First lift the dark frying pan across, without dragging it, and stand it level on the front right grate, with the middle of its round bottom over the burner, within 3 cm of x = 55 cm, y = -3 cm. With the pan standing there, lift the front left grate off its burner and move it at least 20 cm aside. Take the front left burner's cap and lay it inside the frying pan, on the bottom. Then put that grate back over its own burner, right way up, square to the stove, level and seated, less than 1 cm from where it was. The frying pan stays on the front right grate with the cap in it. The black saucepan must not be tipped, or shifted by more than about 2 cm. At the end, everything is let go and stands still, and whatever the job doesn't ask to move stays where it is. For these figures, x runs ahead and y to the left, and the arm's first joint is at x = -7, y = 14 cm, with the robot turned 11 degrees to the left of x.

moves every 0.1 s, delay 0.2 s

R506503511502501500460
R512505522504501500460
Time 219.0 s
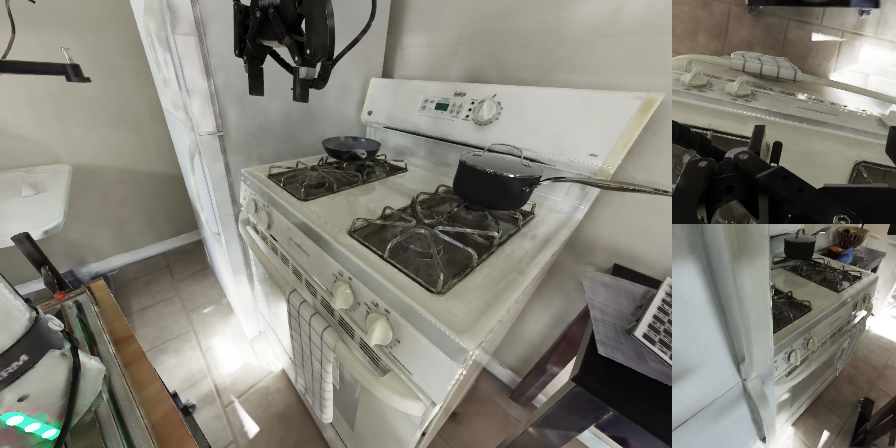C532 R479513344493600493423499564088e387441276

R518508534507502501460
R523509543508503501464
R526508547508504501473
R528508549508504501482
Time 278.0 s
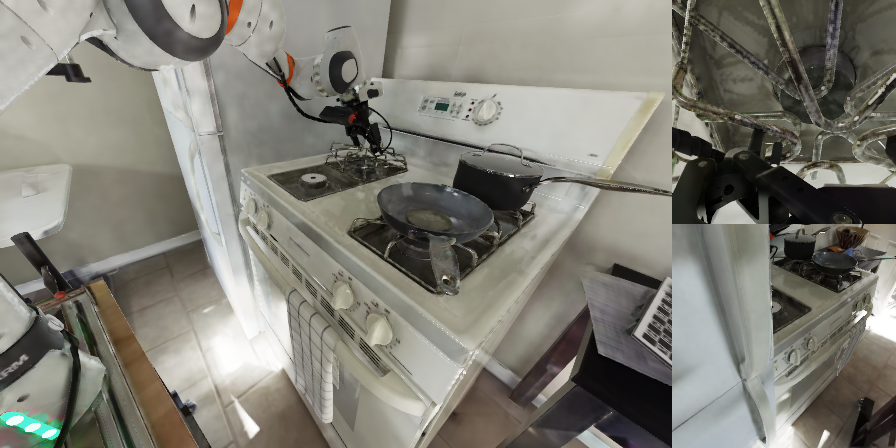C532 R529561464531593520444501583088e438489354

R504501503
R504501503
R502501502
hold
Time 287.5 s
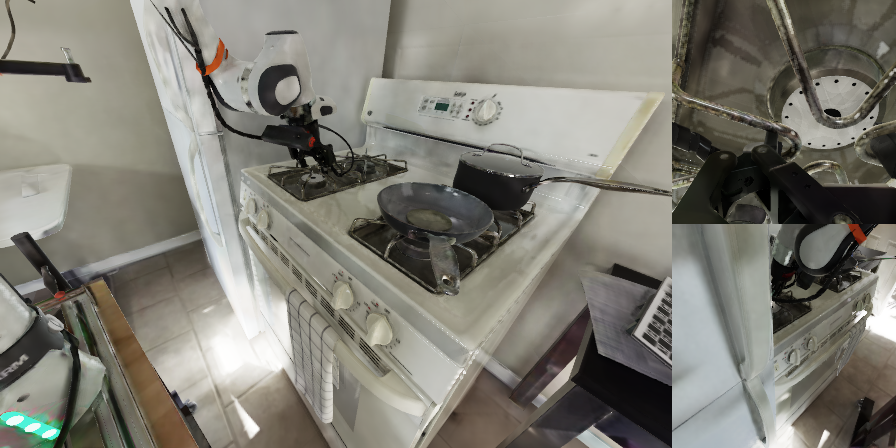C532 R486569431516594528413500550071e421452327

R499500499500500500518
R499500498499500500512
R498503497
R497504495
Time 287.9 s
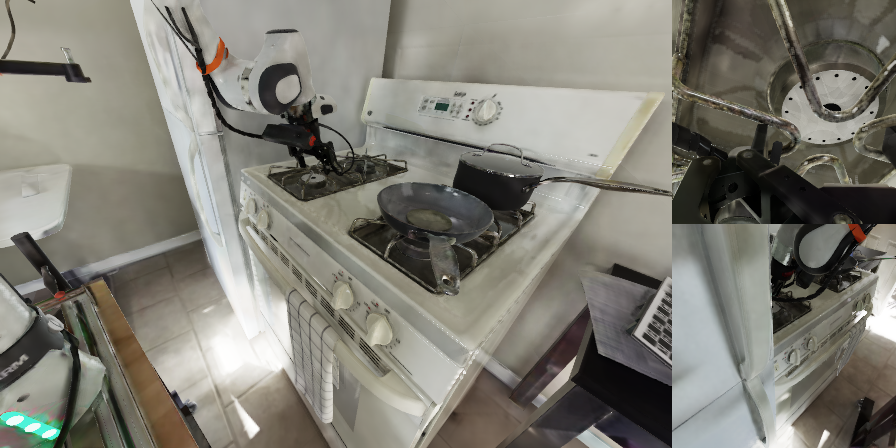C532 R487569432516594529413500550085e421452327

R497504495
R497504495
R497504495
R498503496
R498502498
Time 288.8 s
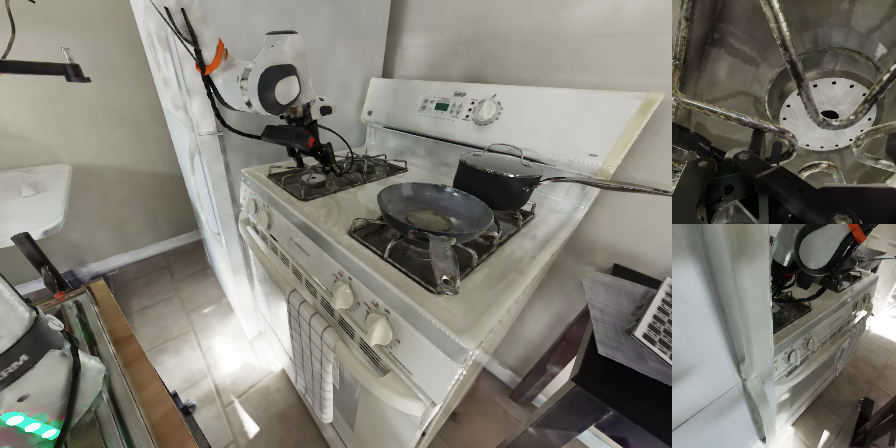C532 R486569431516595528413500550088e421451327

R492444482
R489434478
R487431475
R488443476
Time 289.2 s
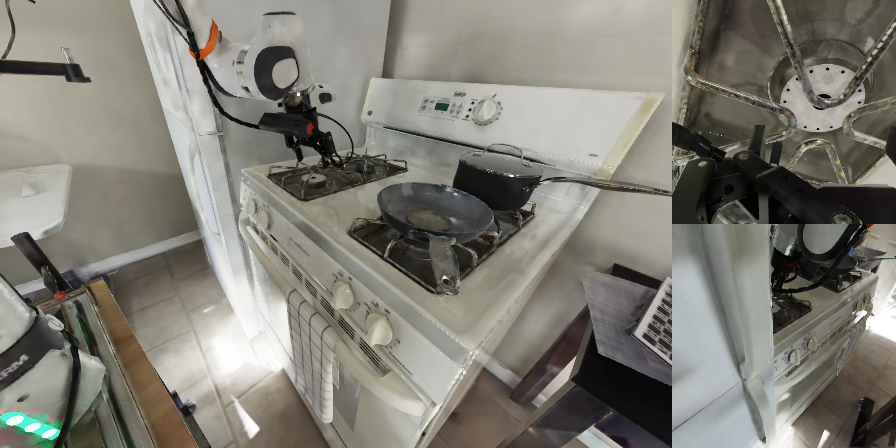C532 R485563430516595528413500550088e419449324

R489455479
R493475485
R496490491
R499499495
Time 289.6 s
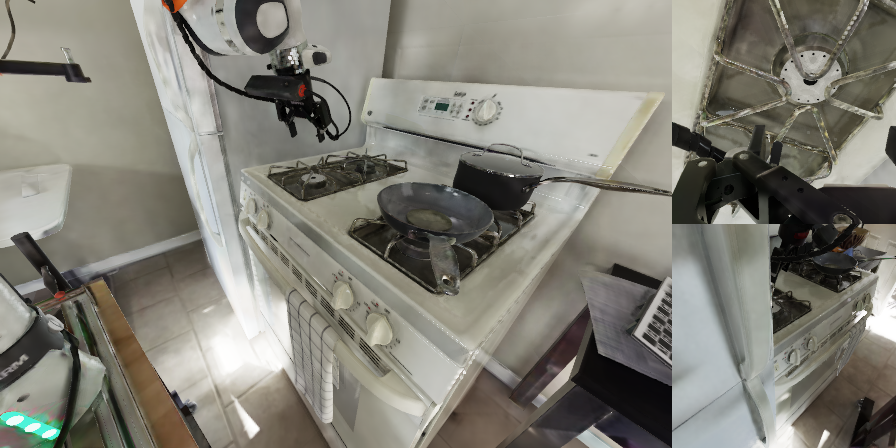C532 R482543425516595528413500550088e411443312

R500502498
hold
hold
R502499500
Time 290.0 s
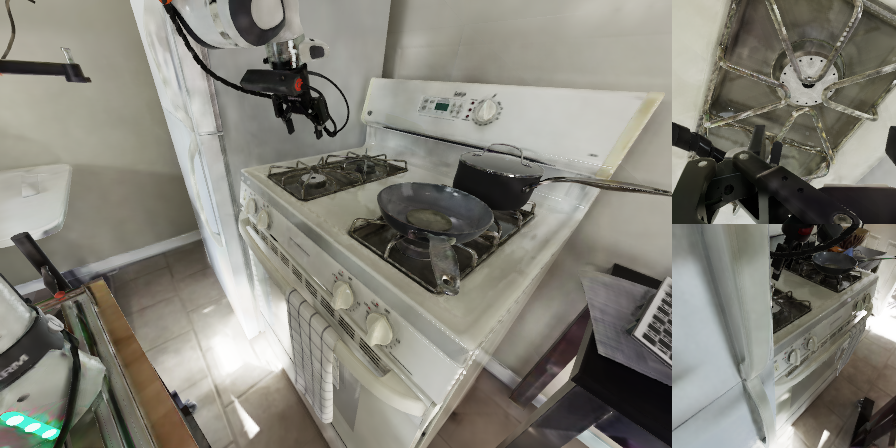C532 R481541423516595528413500550088e410442310

R502499500
hold
hold
hold
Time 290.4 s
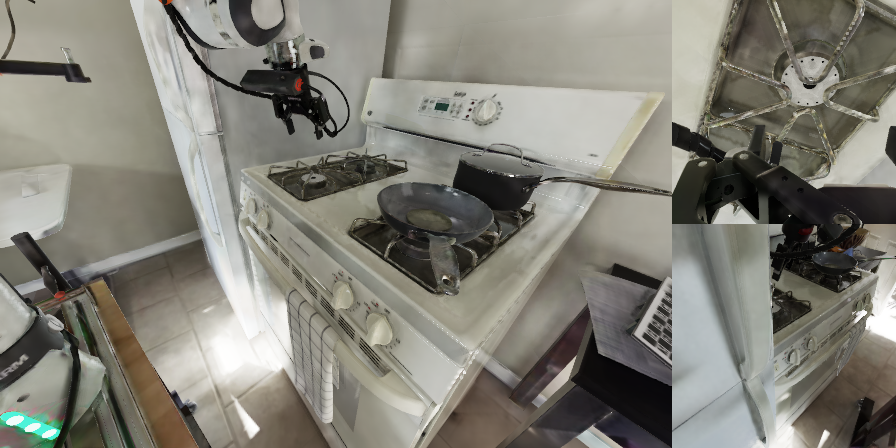C532 R481541422516595527413500550088e410442310

hold
hold
hold
hold
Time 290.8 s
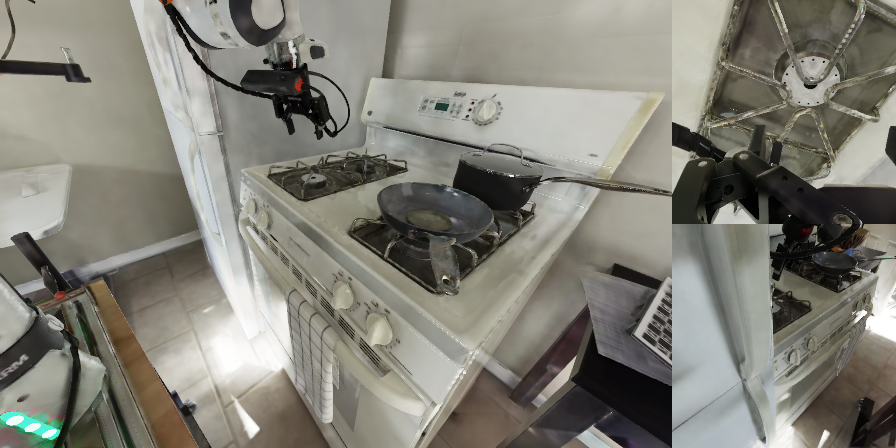C532 R481541422516595527413500550088e410442310

hold
hold
hold
hold
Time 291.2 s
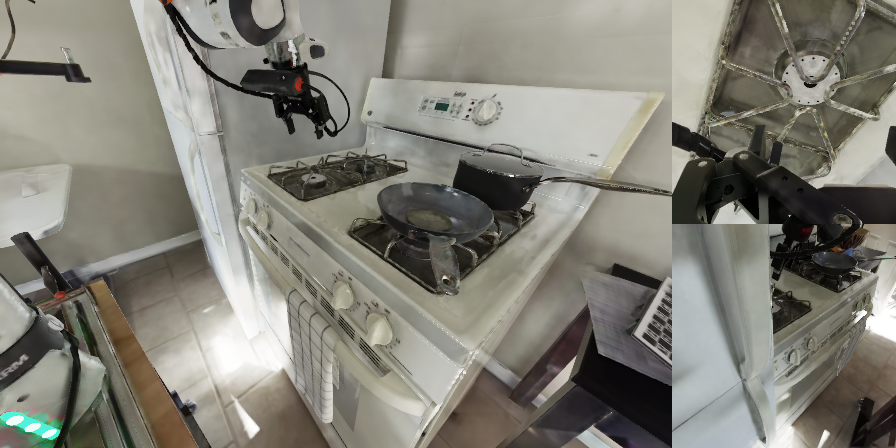C532 R481541423516595528413500550088e410442310

hold
hold
hold
hold
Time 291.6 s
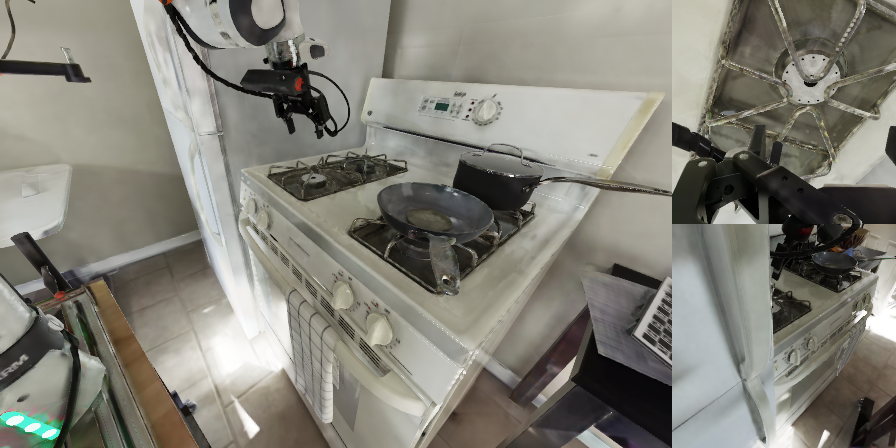C532 R481541423516595528413500550088e410442310

done
